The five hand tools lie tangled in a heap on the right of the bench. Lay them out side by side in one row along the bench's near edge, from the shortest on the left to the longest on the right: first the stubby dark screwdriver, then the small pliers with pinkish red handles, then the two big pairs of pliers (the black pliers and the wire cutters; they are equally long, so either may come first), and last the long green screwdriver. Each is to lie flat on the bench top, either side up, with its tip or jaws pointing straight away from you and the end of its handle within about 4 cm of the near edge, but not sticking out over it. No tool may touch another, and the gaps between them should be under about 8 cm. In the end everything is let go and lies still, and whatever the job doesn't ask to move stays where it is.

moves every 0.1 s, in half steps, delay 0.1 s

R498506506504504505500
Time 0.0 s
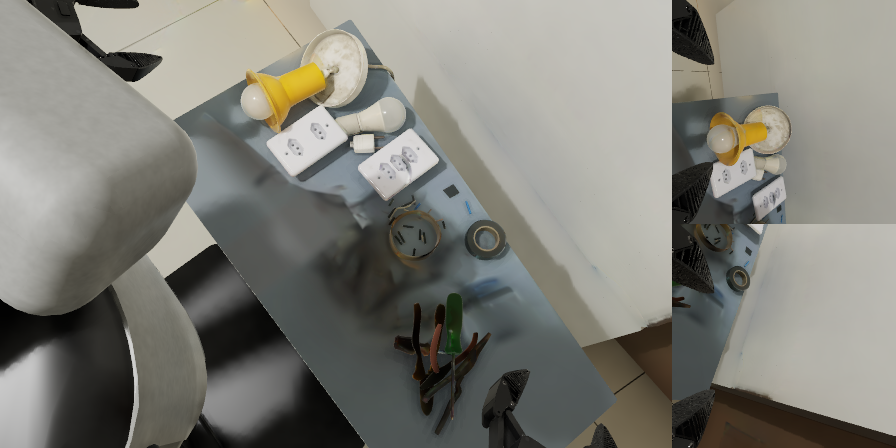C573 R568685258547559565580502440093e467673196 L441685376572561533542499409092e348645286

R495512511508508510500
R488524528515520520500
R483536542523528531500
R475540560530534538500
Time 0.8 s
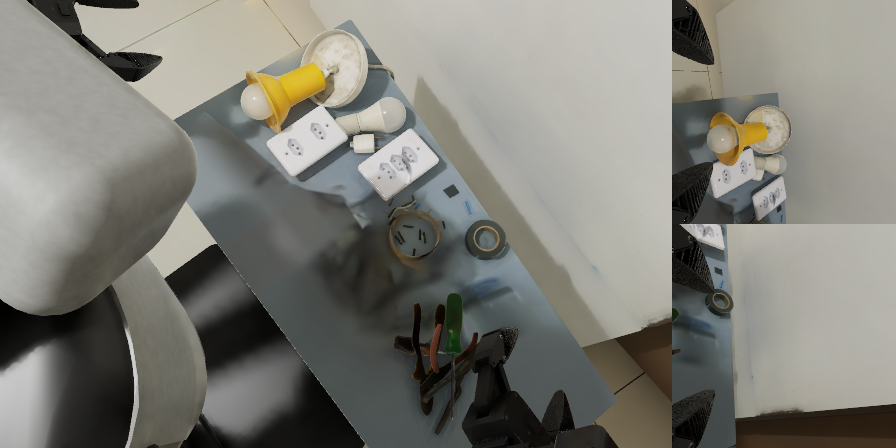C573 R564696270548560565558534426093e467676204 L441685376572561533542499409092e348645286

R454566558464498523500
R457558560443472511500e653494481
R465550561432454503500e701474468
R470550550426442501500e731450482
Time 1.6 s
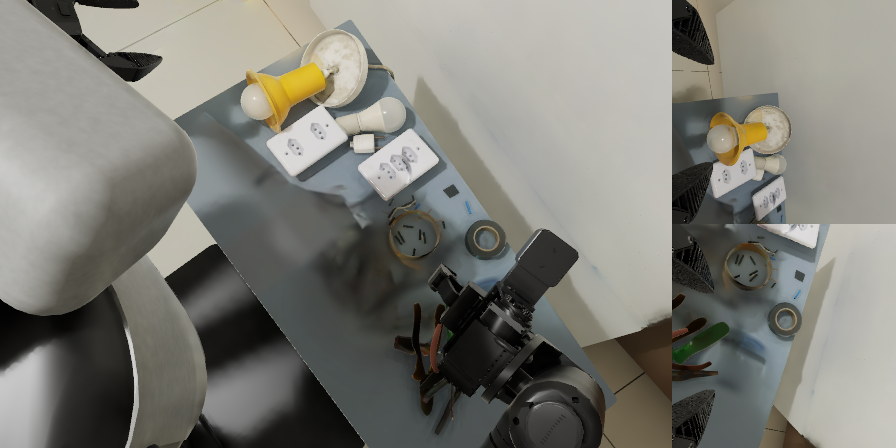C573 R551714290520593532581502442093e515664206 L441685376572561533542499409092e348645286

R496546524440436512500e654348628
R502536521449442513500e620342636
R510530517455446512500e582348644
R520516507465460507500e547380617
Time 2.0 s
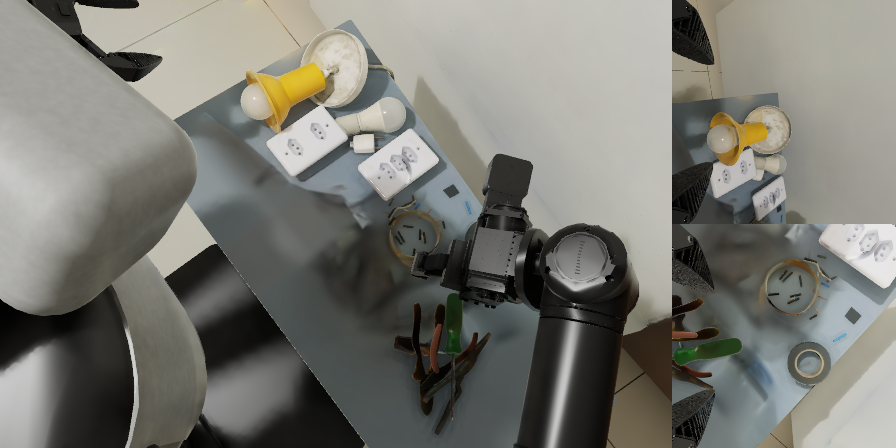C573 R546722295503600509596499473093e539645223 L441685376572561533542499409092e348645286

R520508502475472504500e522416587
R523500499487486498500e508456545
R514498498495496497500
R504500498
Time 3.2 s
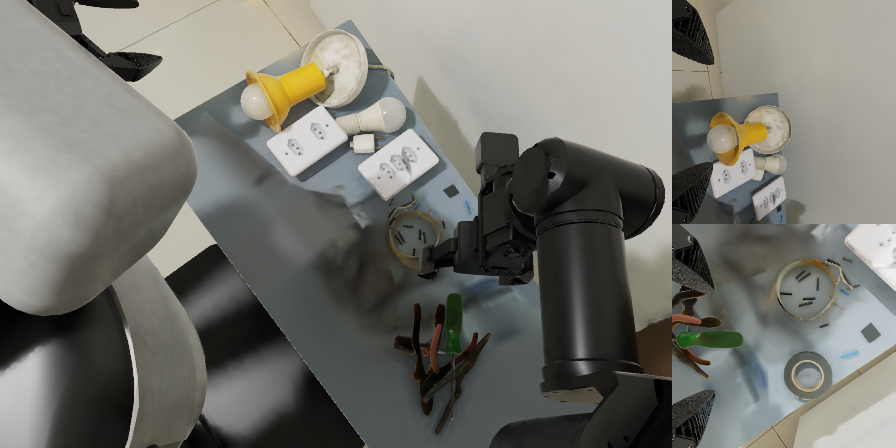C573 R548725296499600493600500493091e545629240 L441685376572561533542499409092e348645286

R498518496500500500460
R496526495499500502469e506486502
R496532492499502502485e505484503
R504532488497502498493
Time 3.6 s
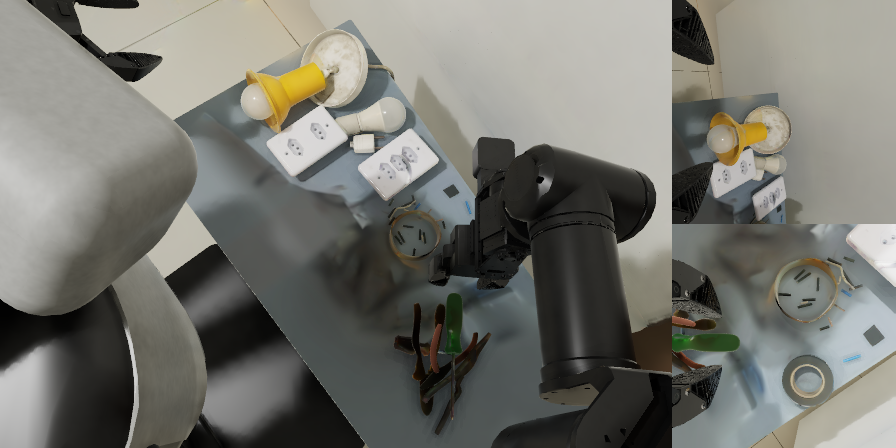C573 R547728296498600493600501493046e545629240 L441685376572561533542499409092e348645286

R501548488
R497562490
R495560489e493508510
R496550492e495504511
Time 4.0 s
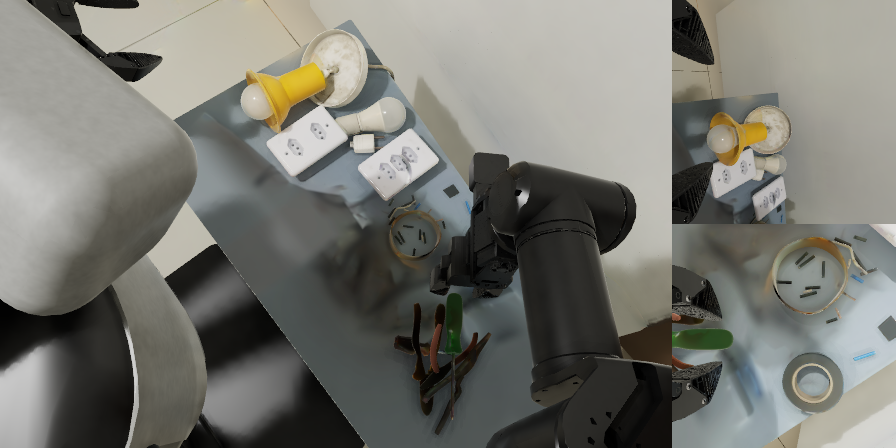C573 R548738295499600492600500492042e544630241 L441685376572561533542499409092e348645286

R502528494
R502516497
R498508499
R498504499
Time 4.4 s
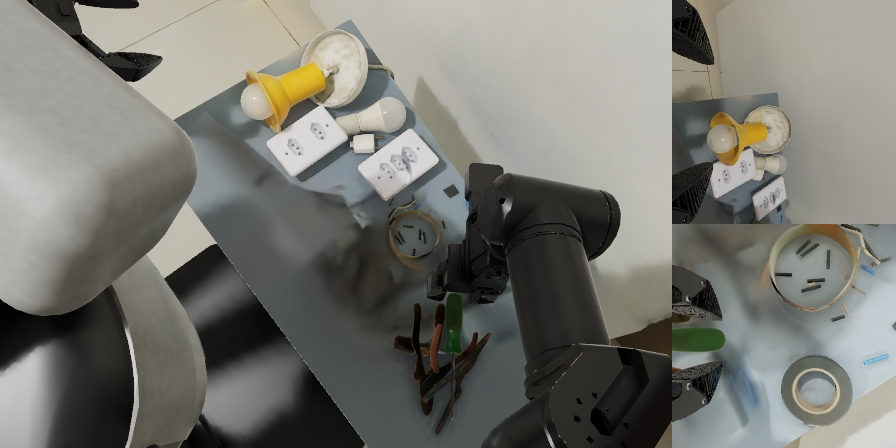C573 R548743294499600491600500492042e543631242 L441685376572561533542499409092e348645286

hold
hold
R497502500500500500460
R497502500500500500460
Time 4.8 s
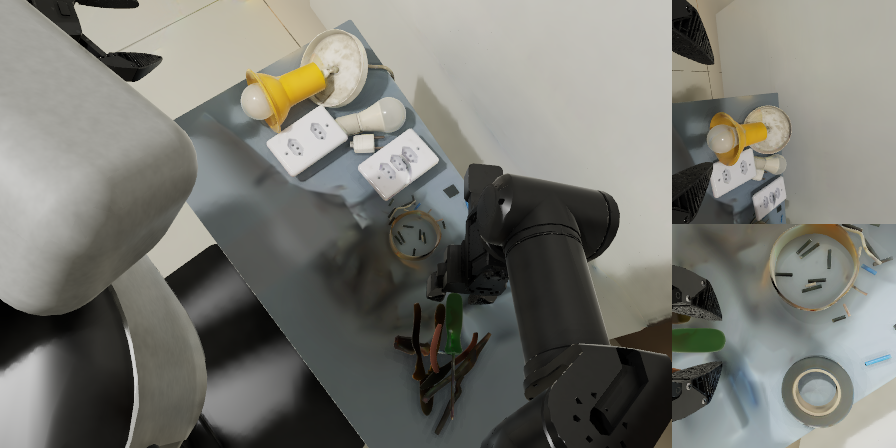C573 R548743294499600491600500492038e543631242 L441685376572561533542499409092e348645286

R497502500500500500468
R497500500500500500477
R499500502500500500477
R499500502502500501477
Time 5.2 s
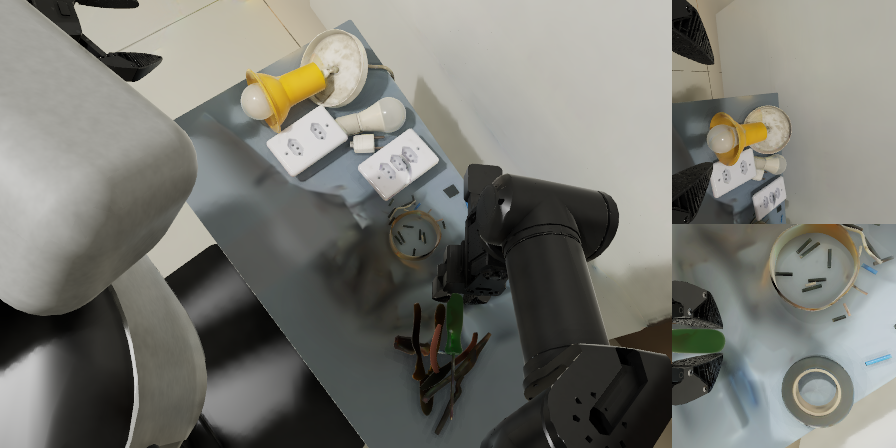C573 R548744294500600491600500492025e543631242 L441685376572561533542499409092e348645286

R497494500
R499486502
R499460502
R503436502
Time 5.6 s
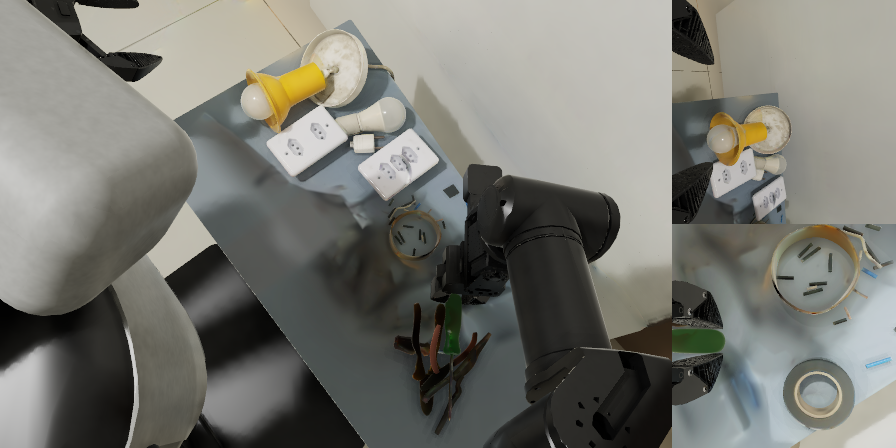C573 R547742293499600491600501492025e544630241 L441685376572561533542499409092e348645286

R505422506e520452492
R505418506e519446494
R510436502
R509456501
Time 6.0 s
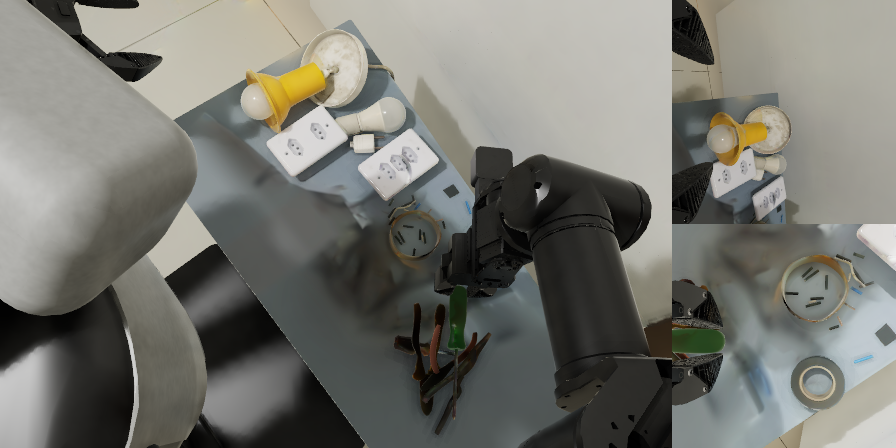C573 R547728294498600492600501491025e547623239 L441685376572561533542499409092e348645286

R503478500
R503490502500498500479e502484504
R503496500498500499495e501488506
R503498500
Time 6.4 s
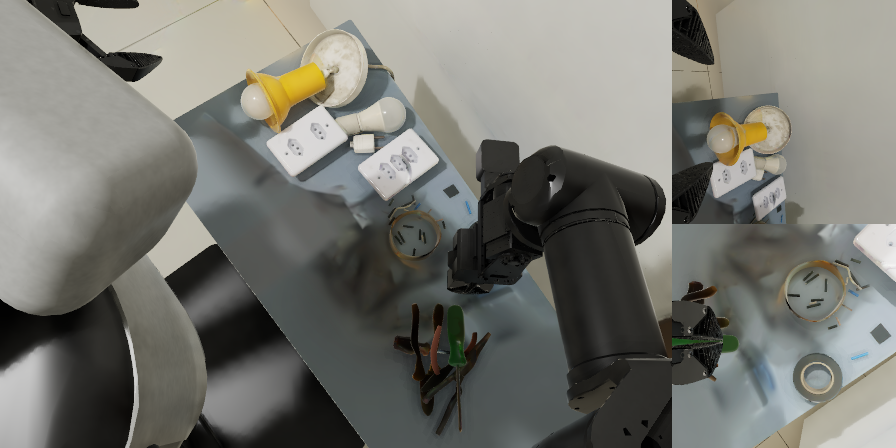C573 R547724294498600492600501492000e548620239 L441685376572561533542499409092e348645286

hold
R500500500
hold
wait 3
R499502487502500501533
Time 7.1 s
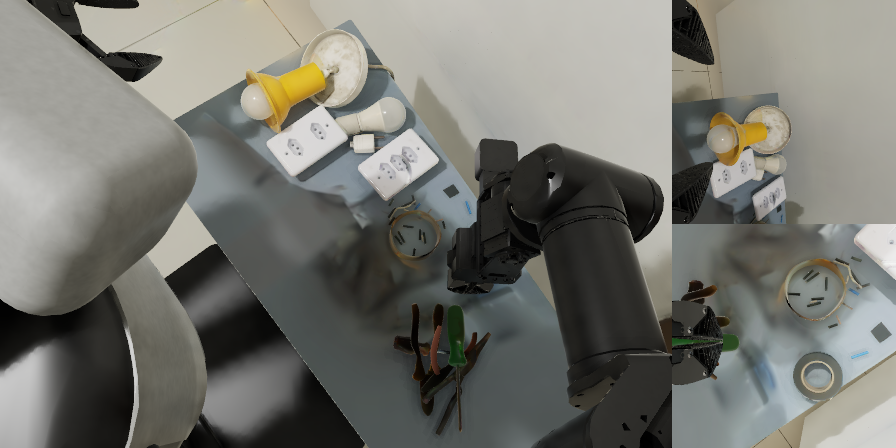C573 R547724294499600491600500492000e548619238 L441685376572561533542499409092e348645286

R500504476503498502533
R501510447505498506528
R499512428510498510512e517486407
R500520417510498510500e511486398
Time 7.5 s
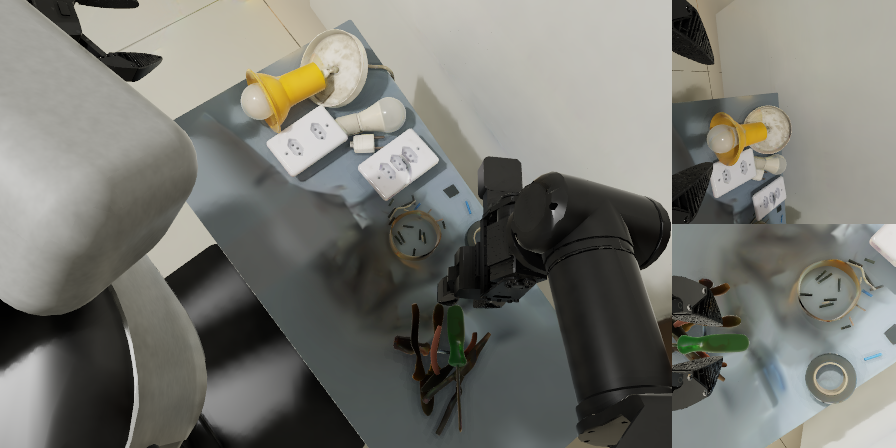C573 R547726287496600495600504492032e549619230 L441685376572561533542499409092e348645286

R501524415507496507500
R496540443505498506500
R491554467
R489552485
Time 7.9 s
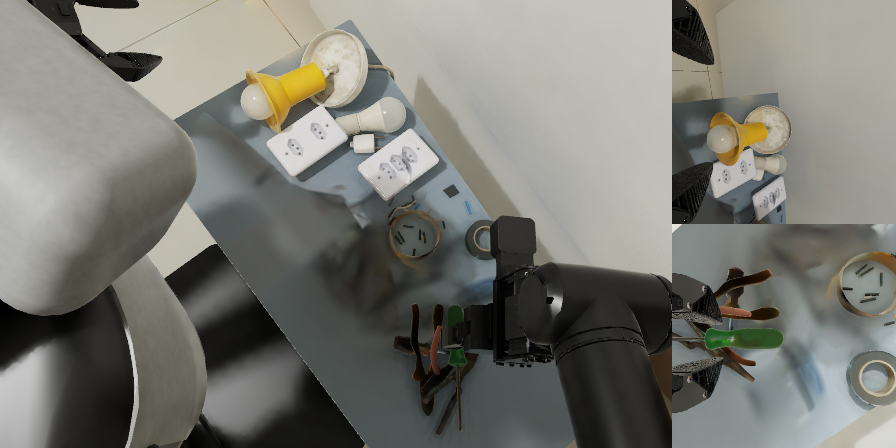C573 R548732275491600501599509494033e550618215 L441685376572561533542499409092e348645286

R494546491
R497530498
R497516498
R501506498
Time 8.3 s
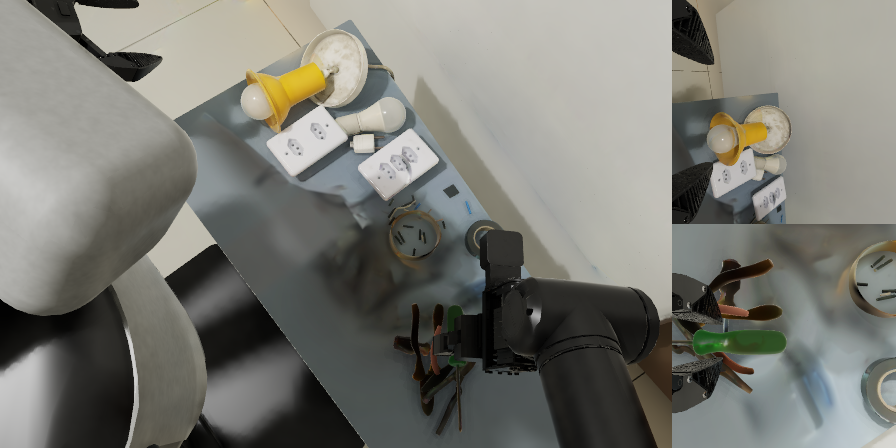C573 R546739273490600501599510494033e549622215 L441685376572561533542499409092e348645286

hold
hold
hold
hold
R500500500500498500467
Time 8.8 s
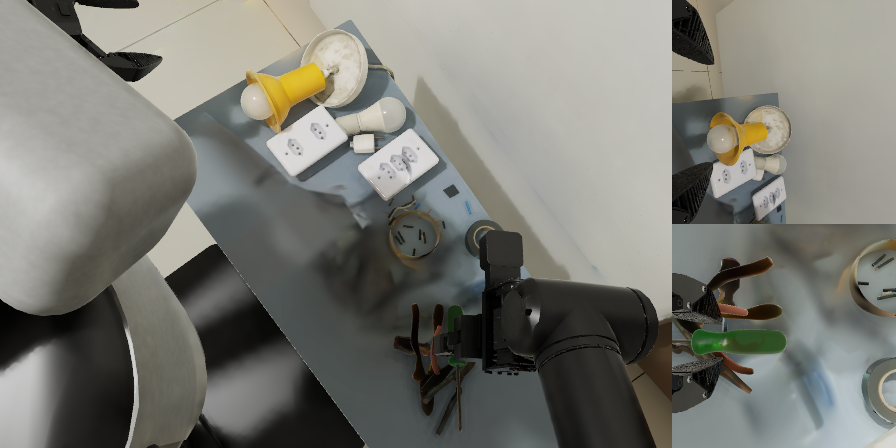C573 R547740273491600501599509494033e549622216 L441685376572561533542499409092e348645286

R500500500500498500467
R500500500500500500475
R499500502500500500479
R499500502500500500479
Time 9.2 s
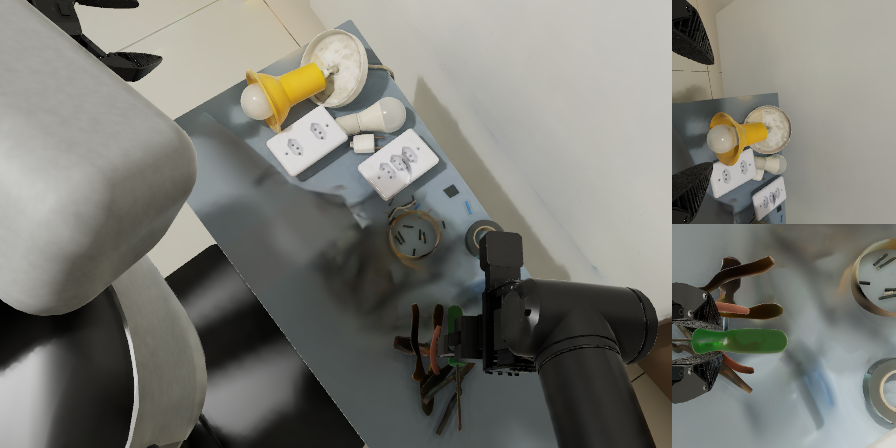C573 R547740273491600500599509495023e549622216 L441685376572561533542499409092e348645286

R499500502500500500479
R500492500
R500486500
R500460500
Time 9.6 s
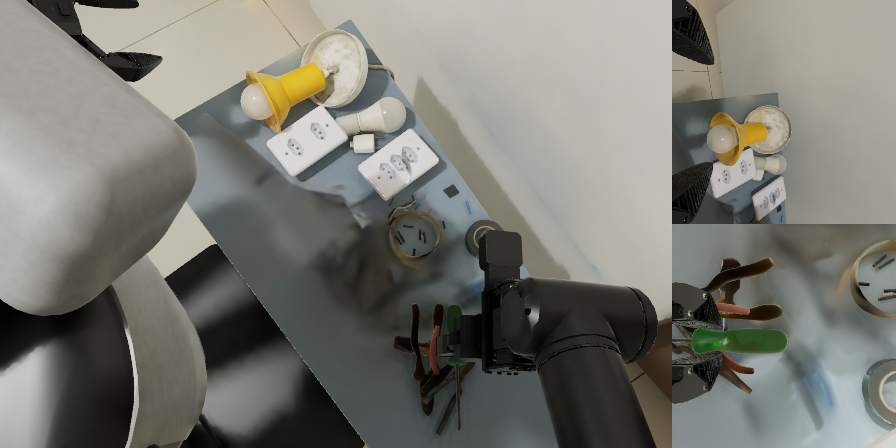C573 R546739273490600500599510495023e549622215 L441685376572561533542499409092e348645286

R502440501
R505424506
R505418506
R504436508
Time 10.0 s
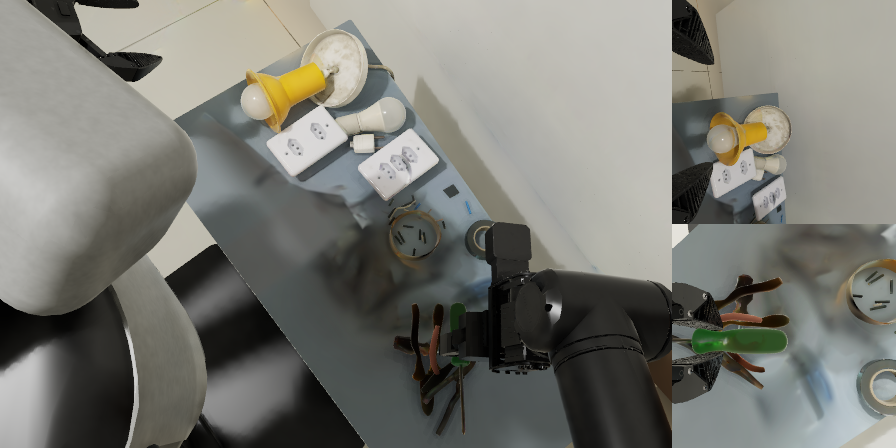C573 R546728272490599499599510494023e550617213 L441685376572561533542499409092e348645286

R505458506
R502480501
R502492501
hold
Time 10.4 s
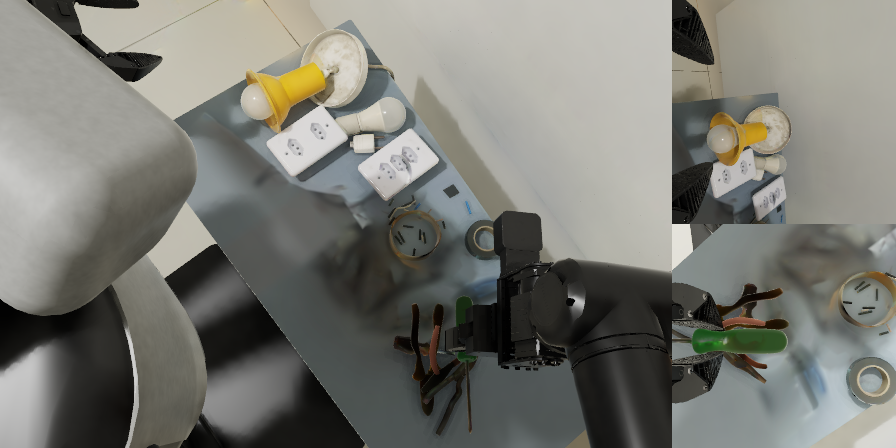C573 R547721273491600500599509494016e551614212 L441685376572561533542499409092e348645286

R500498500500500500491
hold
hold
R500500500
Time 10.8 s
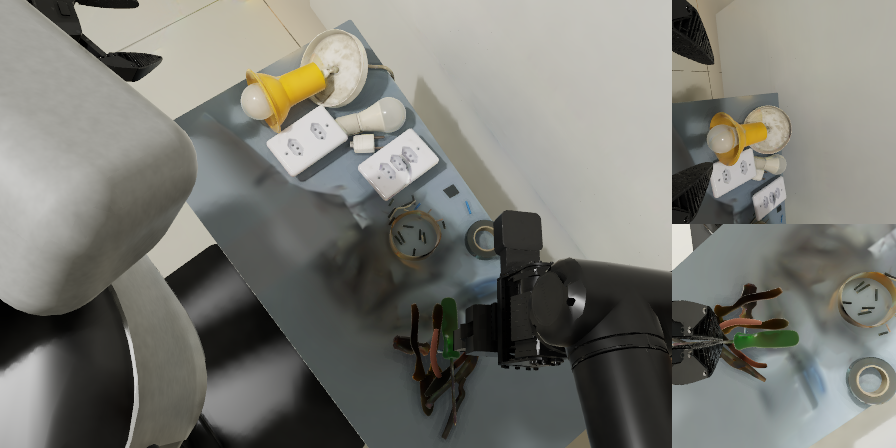C573 R546721273490600500599510494000e551613211 L441685376572561533542499409092e348645286

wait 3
R499504487502498501521
R500510476503498502521
R500522448507496507518
R499530426509494511507
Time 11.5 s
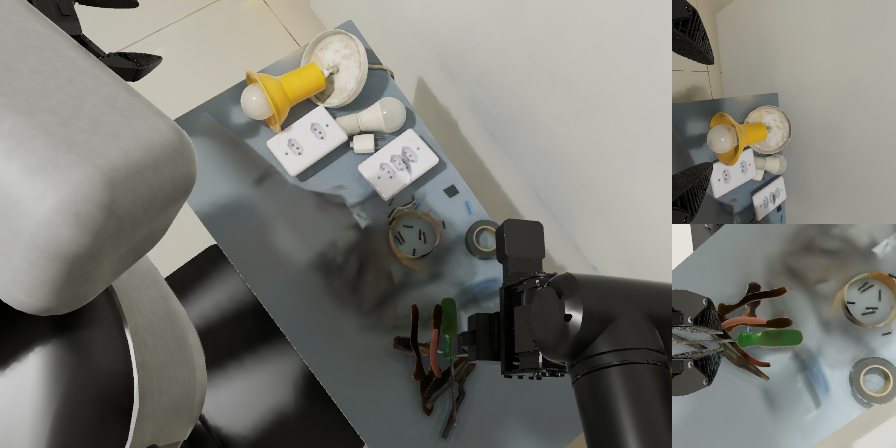C573 R547721271489599503599511496017e550613207 L441685376572561533542499409092e348645286

R497542417508494510500
R492548428507494507500
R485560455504496505500
R485568477
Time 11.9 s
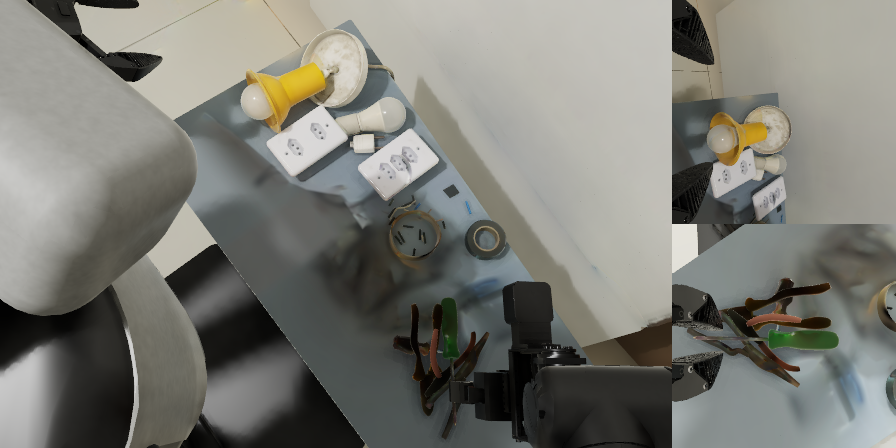C573 R547728259484598508599516501020e546613194 L441685376572561533542499409092e348645286

R486560495
R491548496
R494530498
R498518496
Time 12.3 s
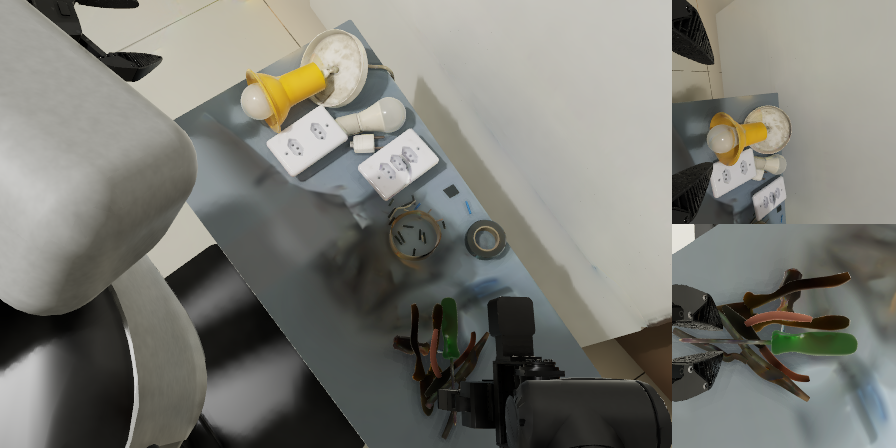C573 R544739256482598509598518502020e546618195 L441685376572561533542499409092e348645286

R501508498
R501506498
R501504498
hold
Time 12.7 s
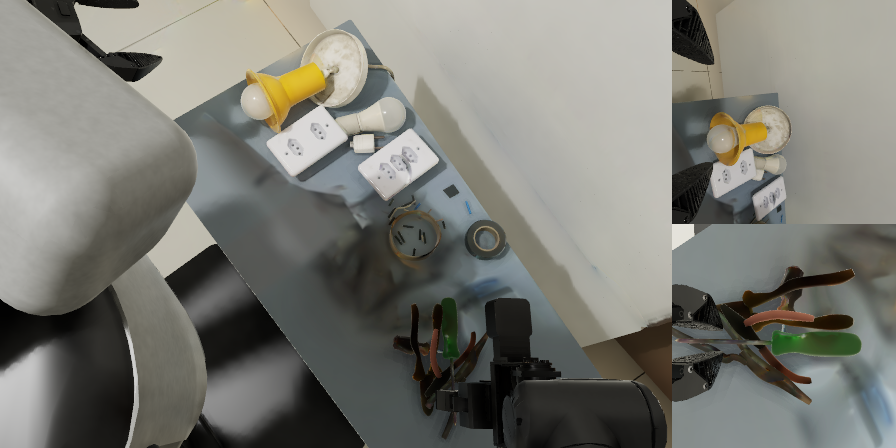C573 R544741256482598508598518502020e546619195 L441685376572561533542499409092e348645286

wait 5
R498500499502500501480
R498500499502500501480
R500500497500500500487
hold
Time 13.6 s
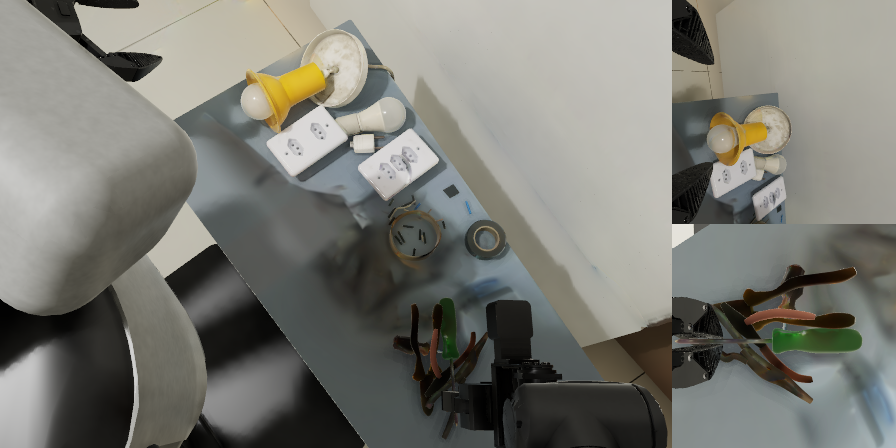C573 R545741256482598509598518502005e546619195 L441685376572561533542499409092e348645286

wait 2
R500496500
R500494500
R504486501
R509478501
R512470504
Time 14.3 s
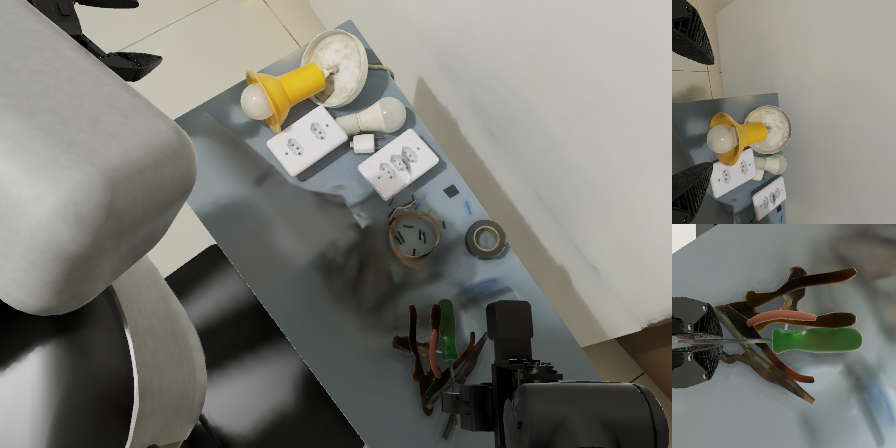C573 R544740255482598508598518502004e546618194 L441685376572561533542499409092e348645286

R515466506
R513472506
R510480507
R505490503
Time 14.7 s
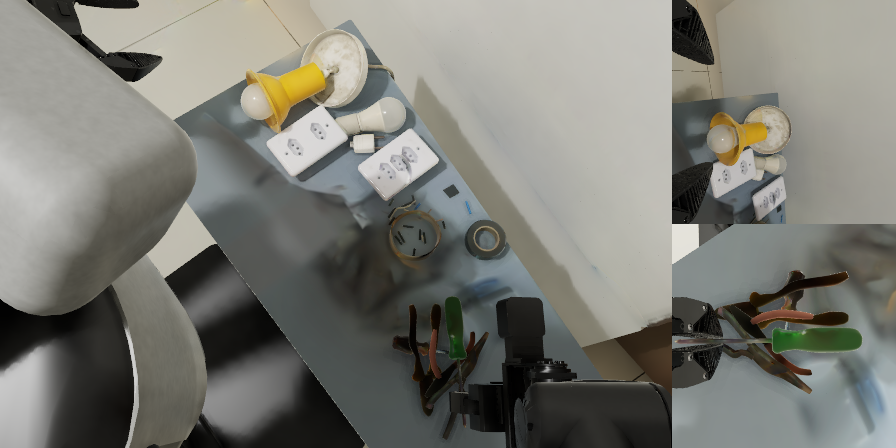C573 R546735256482598508598518502004e546616193 L441685376572561533542499409092e348645286

R504494505
R502496504
R502496504
R502496504
R505496503
R503498502
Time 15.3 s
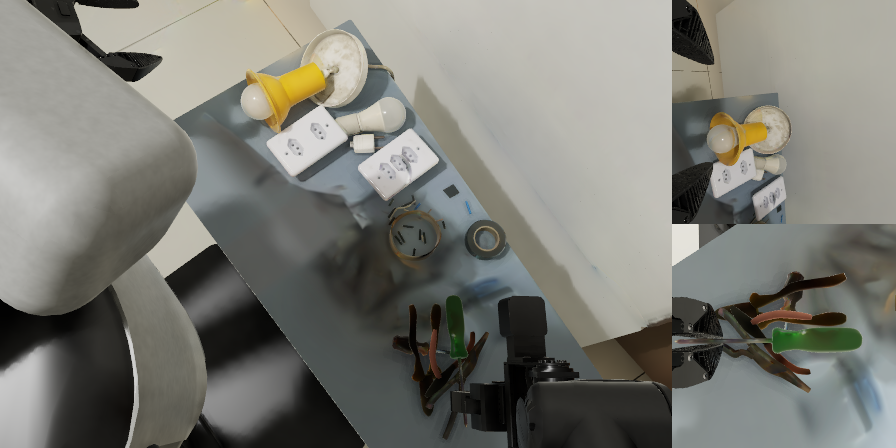C573 R547734256482598509598518502004e546615193 L441685376572561533542499409092e348645286

hold
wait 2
R500492500
R500486500
R499470502
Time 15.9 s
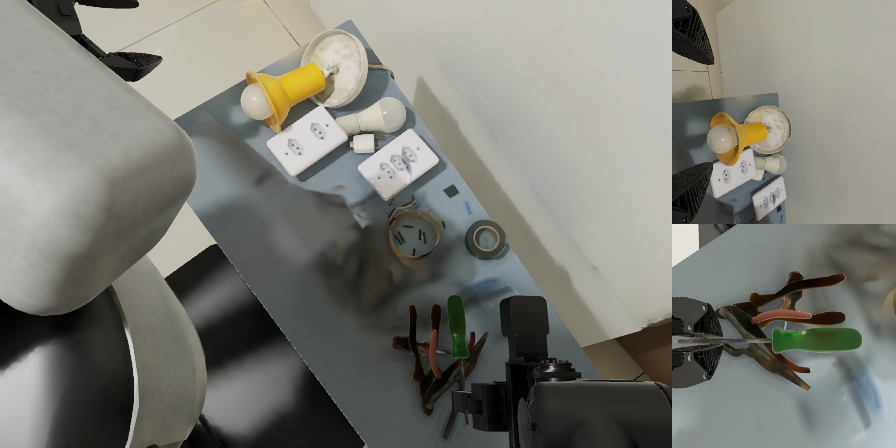C573 R547733256482598509598518502004e546615193 L441685376572561533542499409092e348645286

R498456503500496500497
R495454514501484498497
R491458523504474498497
R482472529505458496497
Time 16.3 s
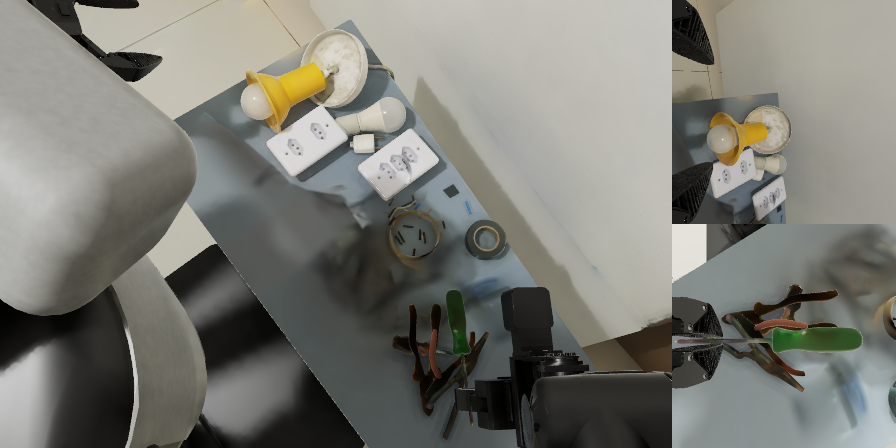C573 R546725257482598508598517508004e546612192 L441685376572561533542499409092e348645286

R475486532503446495497
R469494537505440496497
R470496535505440496497e508502523
R473496532502440497497e507504525
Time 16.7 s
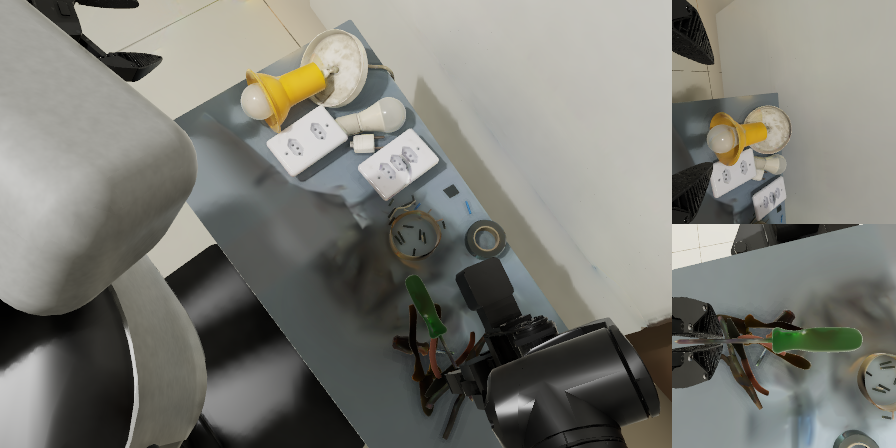C573 R543722264483598505589513545004e548610196 L441685376572561533542499409092e348645286

R467498536504440498497
R467498536504440498497
R473498532503440500497
R474504533503438500497
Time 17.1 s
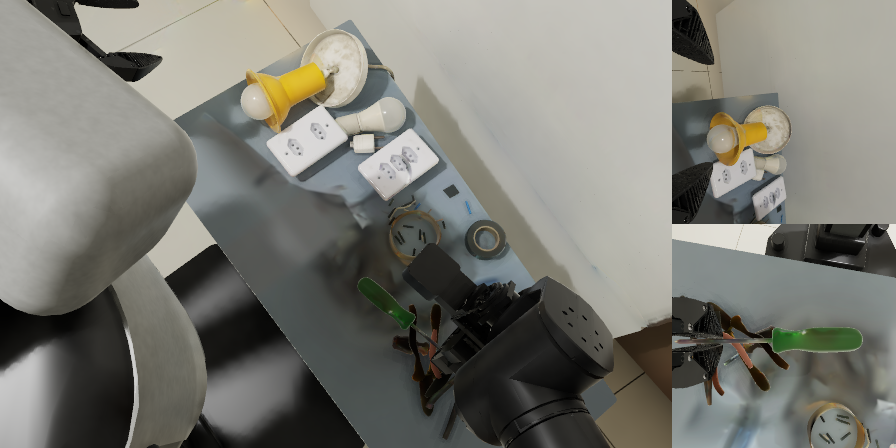C573 R537721272484599501562509578004e549609202 L441685376572561533542499409092e348645286

R480510532502440497497
R478516531503440500497
R477520533503440500497e505516545
R483524532501442498497e504522547
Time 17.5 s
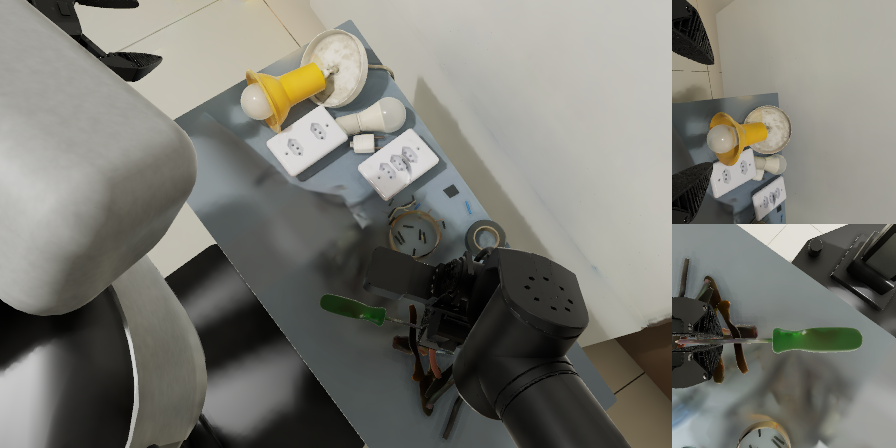C573 R532722279485599497522506597004e551608211 L441685376572561533542499409092e348645286

R476526534503442502497
R479526537503440502497
R481526533502442501497
R479526534500442503497
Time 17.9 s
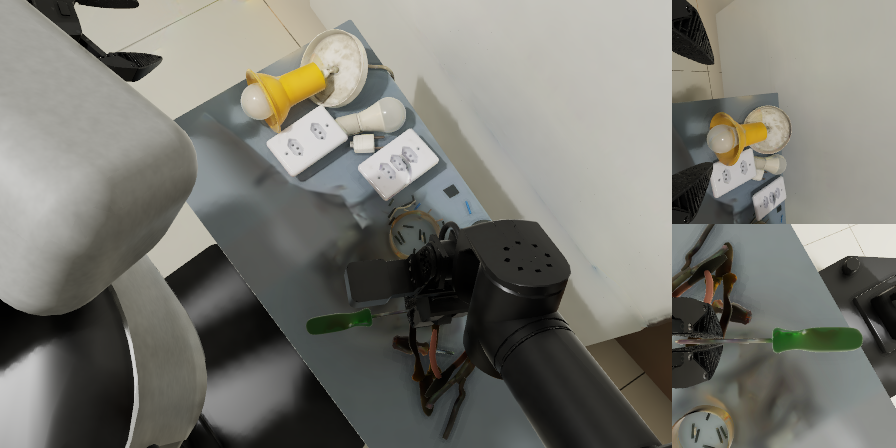C573 R528726286486599494478503598004e551612222 L441685376572561533542499409092e348645286

R480528532500444503497
R486536527500456503497e486530558
R489544519500466503497e484536547
R492552511502480501497
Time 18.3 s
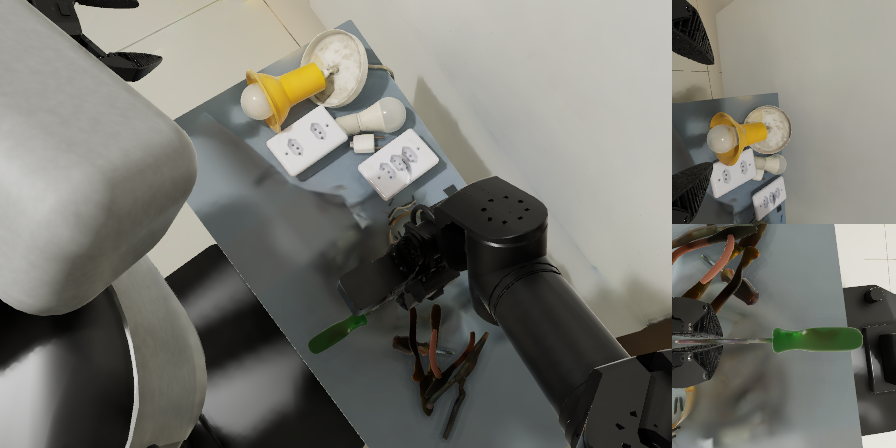C573 R524732292487599490445501583004e549615235 L441685376572561533542499409092e348645286

R495554507500490500497
R497546498
R499536494
R498522496
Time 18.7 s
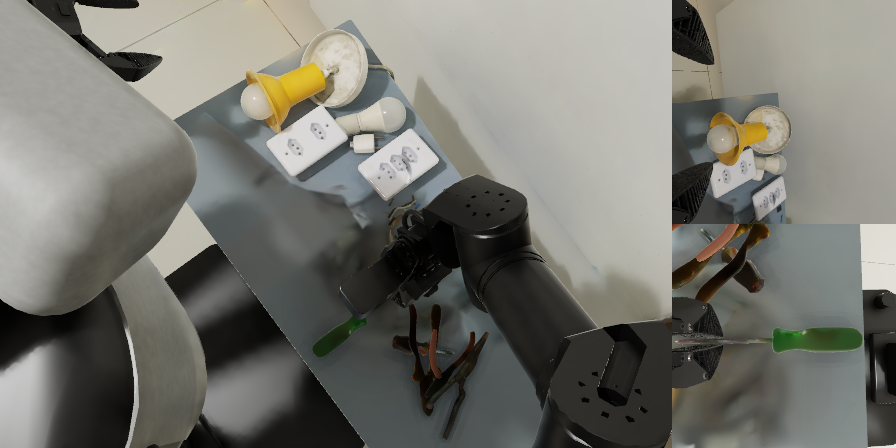C573 R523740294487599489439501580004e547620241 L441685376572561533542499409092e348645286

R498514496
R498508496
R499504494
R498502496
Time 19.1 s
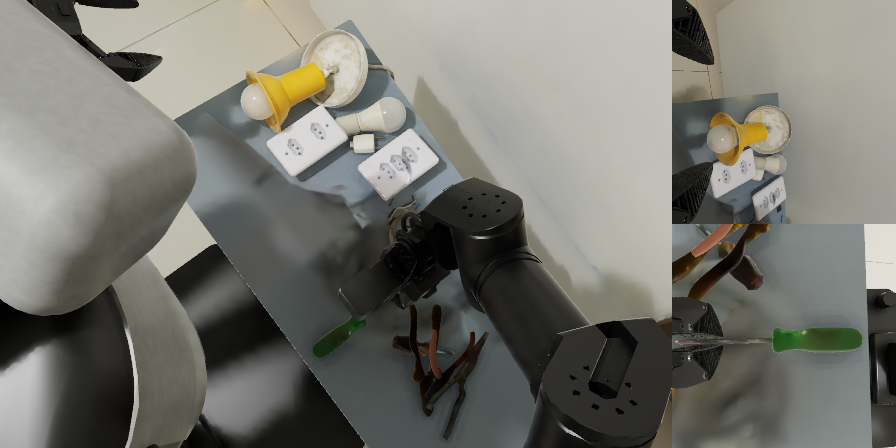C573 R523743294487599489440501580004e546622242 L441685376572561533542499409092e348645286

R498502496
R498502496
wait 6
R500500500500500500514
R502500501500500500510
R502500501500500500507
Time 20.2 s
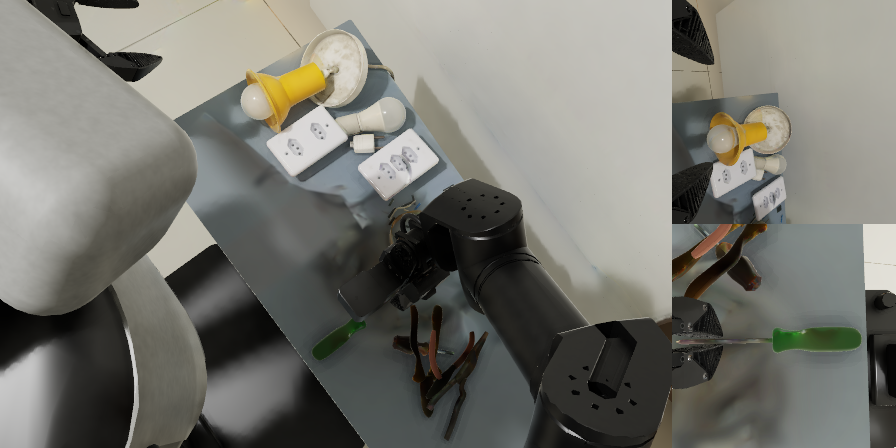C573 R523743294487599489439501579005e546622242 L441685376572561533542499409092e348645286

hold
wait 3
R500494500
R502488501
R503470502
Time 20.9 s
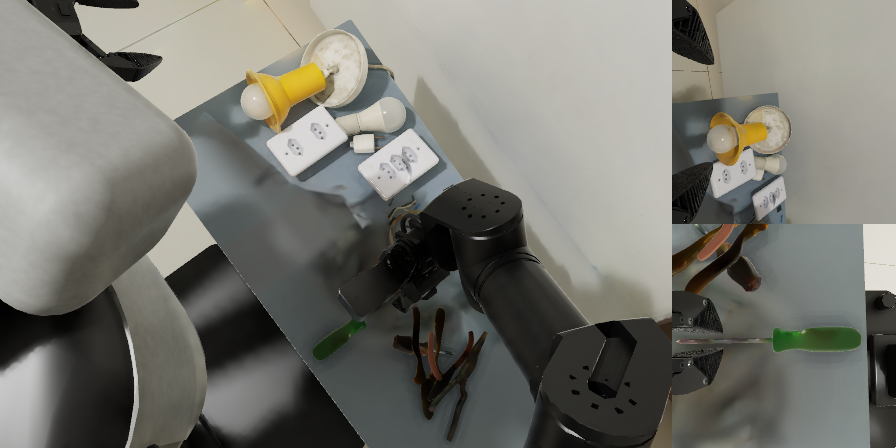C573 R523743294487599489439501579013e547621241 L441685376572561533542499409092e348645286

R504454505
R506438502
R508430496503498500500
R517438475506492499500
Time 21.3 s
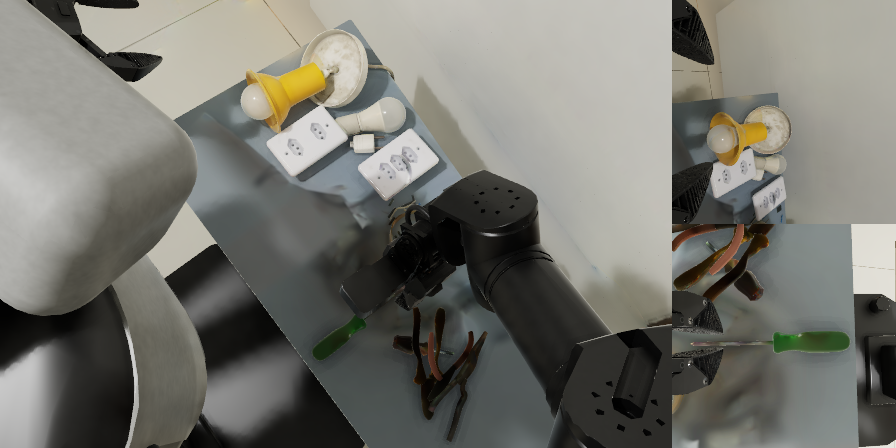C573 R524734293487598488439501579013e548617238 L441685376572561533542499409092e348645286

R523450457507486500500
R538472429510480500500e513482409
R546486410511476498500e508490395
R546496400513476499500
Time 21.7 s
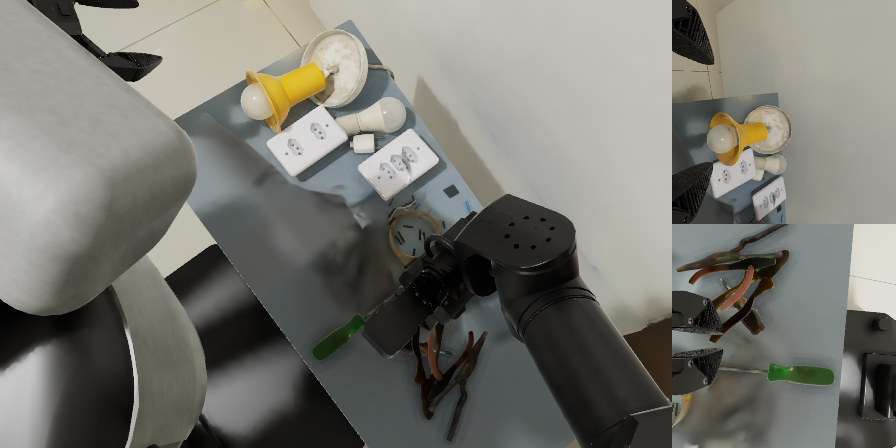C573 R529726285489599492431498573013e551611227 L441685376572561533542499409092e348645286

R544496403513474499500
R550498398511474498500
R549496400510474497500
R542496412510478497500
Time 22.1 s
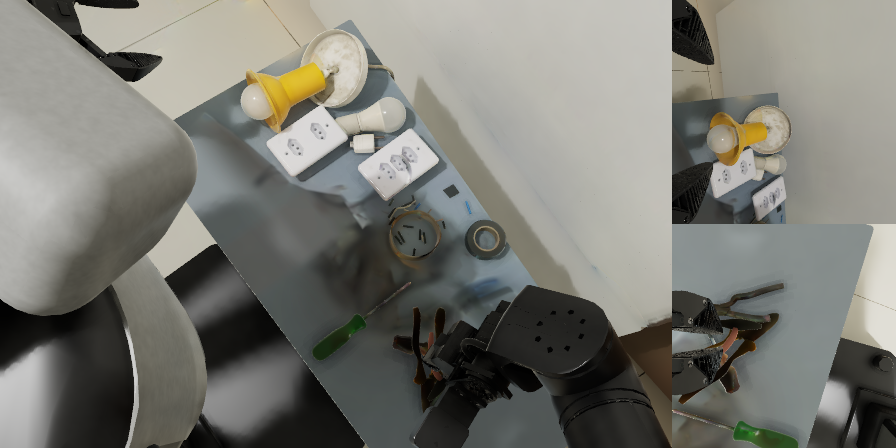C573 R540726262491600499417493555013e550608204 L441685376572561533542499409092e348645286

R533496428510482497500e473502420
R522498452507488497500e479506443
R511498474504492498500
R503498492
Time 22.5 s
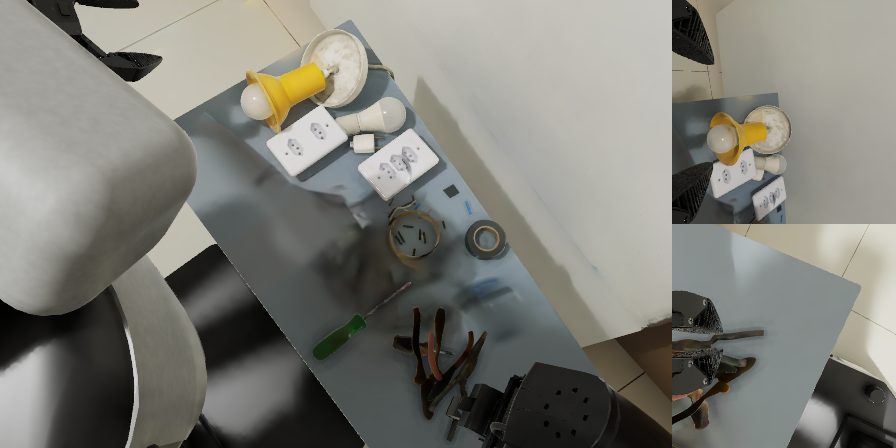C573 R546726248493600503411492545013e546608190 L441685376572561533542499409092e348645286

hold
R500498503
R500498503
R500498503
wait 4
R500508500500498497511
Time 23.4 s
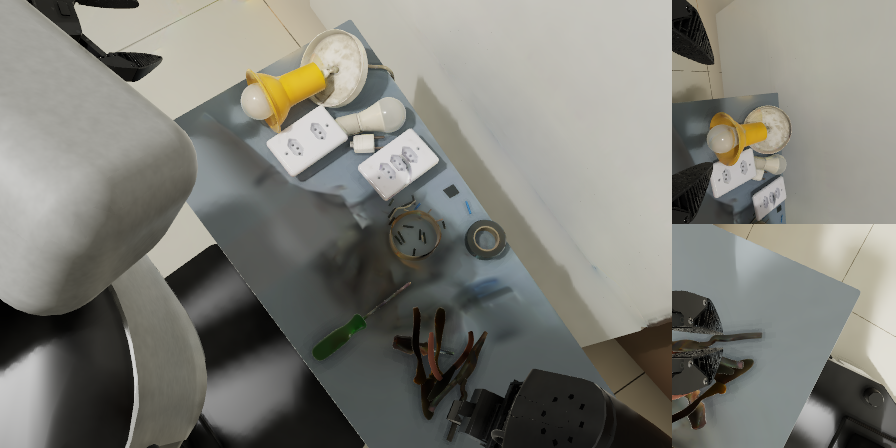C573 R547726248493600503410492543013e545608189 L441685376572561533542499409092e348645286

R500518500499496494511
R496544499496494492509
R493562495492492490500
R491570491495494494500
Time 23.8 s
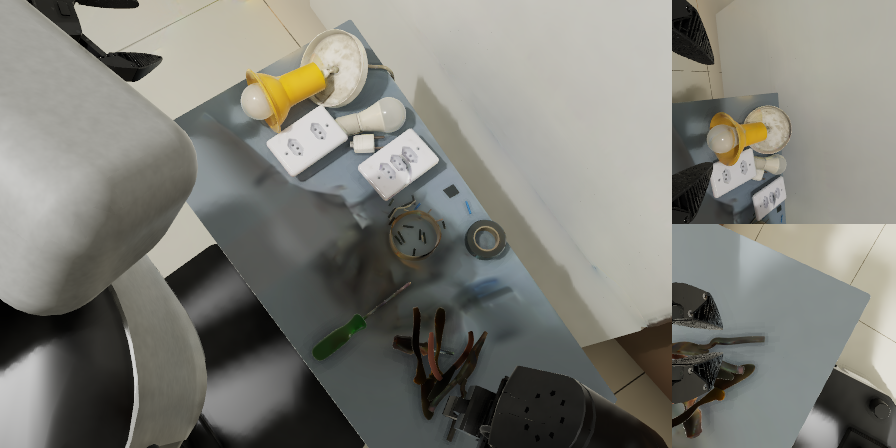C573 R548729249497600503409496541023e546609191 L441685376572561533542499409092e348645286

R493568493
R497556490
R496542492
R497526493
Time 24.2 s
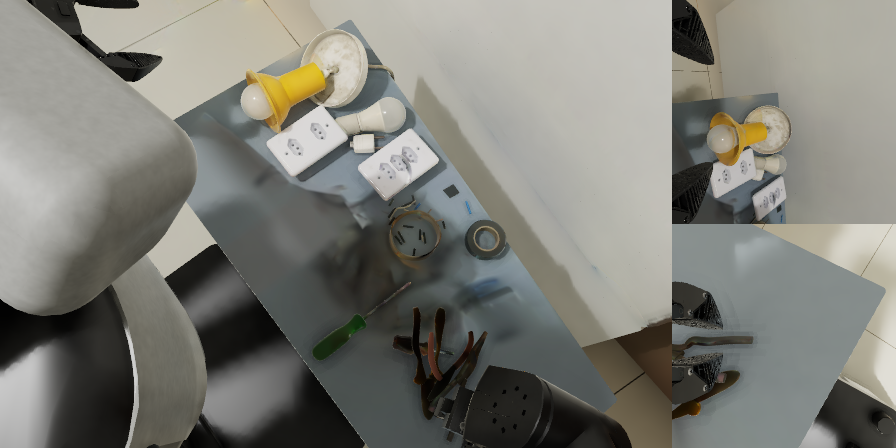C573 R547742249500600501408500539024e547614196 L441685376572561533542499409092e348645286

R498516496
R501508496
R501504496
R501504496
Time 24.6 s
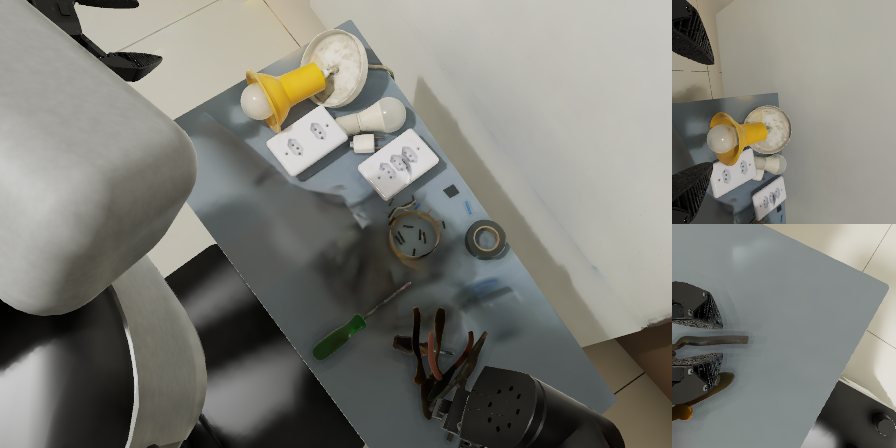C573 R547744248500600501408500539024e547615198 L441685376572561533542499409092e348645286

R501504496
R501504496
R501504496
R501504496
R501504496
R501504496
R501504496
R501504496
R501504496
R501504496
R501504496498500499476
R501504496498500499476
R497504498499500502484
R495504497499500502492
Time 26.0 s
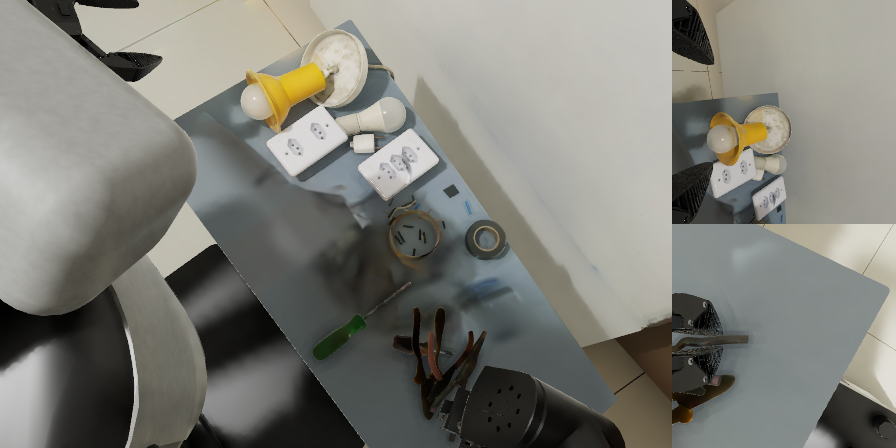C573 R547744248501600501408501539010e547615198 L441685376572561533542499409092e348645286

R495504497499500502492
R495504497500500500492
R495504497
R495504497
R495504497
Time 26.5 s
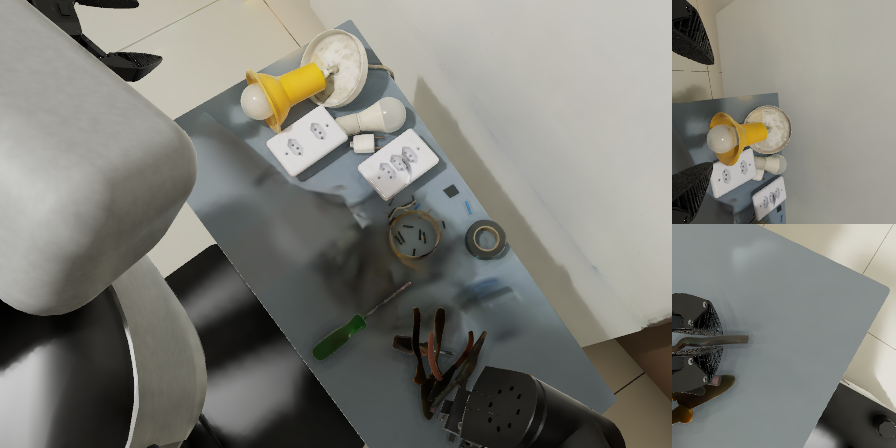C573 R547744248501600501408500539010e547615197 L441685376572561533542499409092e348645286

R495504497
R495504497
R495504497
R495504497
R495504497
R495504497
R495504497
R495504497
R495504497
R495504497
R495504497
R495502497
R497500498
R498496496
R502490494
R506484495
R511476495
R512468496
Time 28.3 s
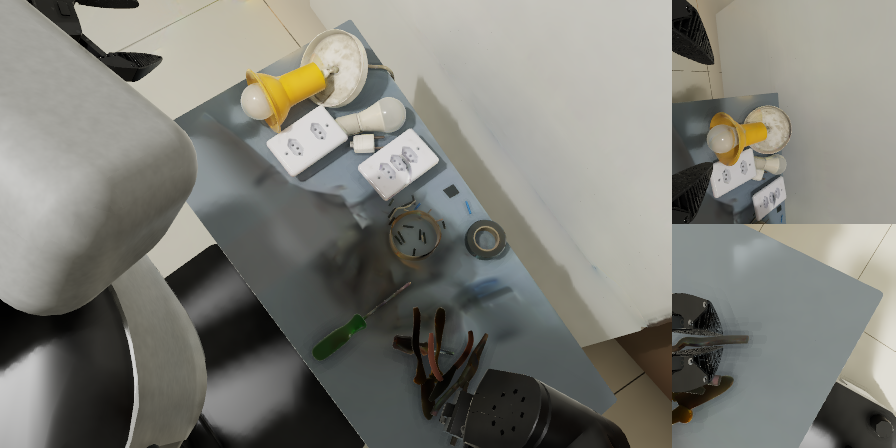C573 R548742247500600500408500539010e547614196 L441685376572561533542499409092e348645286

R511454498
R510444502
R507440505
R505438506
